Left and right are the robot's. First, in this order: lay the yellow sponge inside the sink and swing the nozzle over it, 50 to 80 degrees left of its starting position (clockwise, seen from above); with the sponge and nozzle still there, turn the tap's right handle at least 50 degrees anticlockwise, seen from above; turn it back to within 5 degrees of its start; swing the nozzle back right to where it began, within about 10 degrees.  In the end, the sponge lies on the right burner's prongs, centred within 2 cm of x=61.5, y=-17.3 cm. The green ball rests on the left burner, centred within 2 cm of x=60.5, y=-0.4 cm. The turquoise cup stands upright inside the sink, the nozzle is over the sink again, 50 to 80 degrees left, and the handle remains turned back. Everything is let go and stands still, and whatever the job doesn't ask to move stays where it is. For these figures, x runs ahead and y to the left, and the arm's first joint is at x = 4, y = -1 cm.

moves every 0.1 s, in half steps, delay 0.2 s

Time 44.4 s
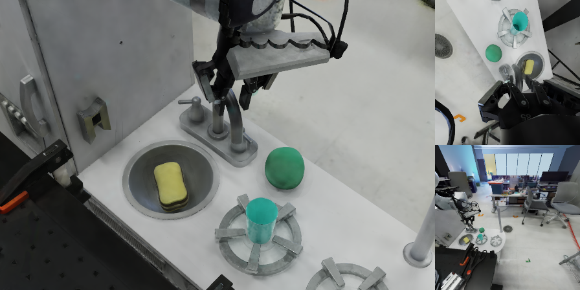C552 R508684416487599493410486460047e470543342

R496510511502500499517
R496512508500500500508
R498512504
R502508503
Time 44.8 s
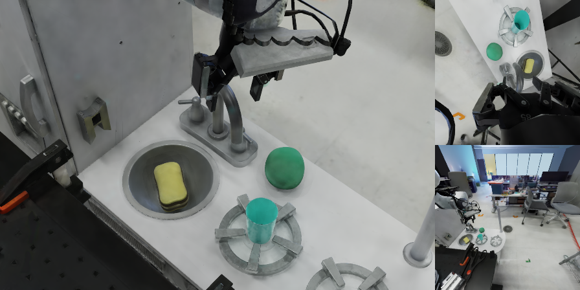C552 R508684417486599494410485459073e470543342

R503504500
hold
hold
R502496499
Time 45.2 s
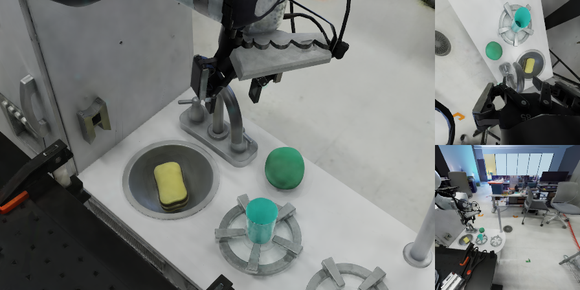C552 R508686418486599494410485459073e470545342

hold
R502498496
R502498496
R500470497
R499440498
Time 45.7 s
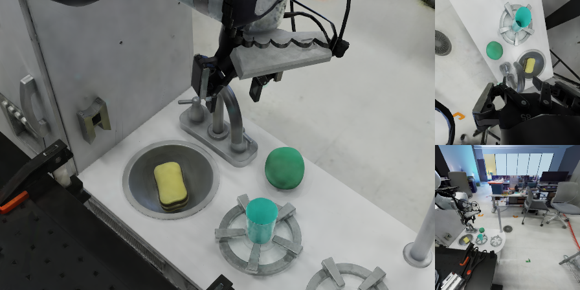C552 R508685418487599494410486458073e470544342

R463412480500502497500
R423390460500504497500
R378430429501512494500
R349476407506516491500
